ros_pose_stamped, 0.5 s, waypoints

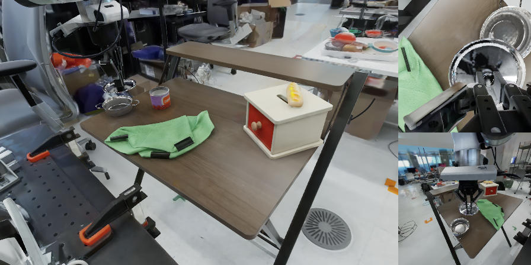R 540 276 123, 1 0 -100, 63 78 1, 17. Camera 275 -385 393, 53 62 -58, 73 -68 -6
pose: {position: {x: 0.5396, y: 0.2763, z: 0.1228}, orientation: {x: 0.333, y: 0.943, z: 0.004, w: 0.007}}
gripper: {position: 0.0173}

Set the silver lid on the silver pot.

pose: {position: {x: 0.5412, y: 0.3110, z: 0.0991}, orientation: {x: 0.331, y: 0.943, z: -0.004, w: 0.000}}
gripper: {position: 0.0000}
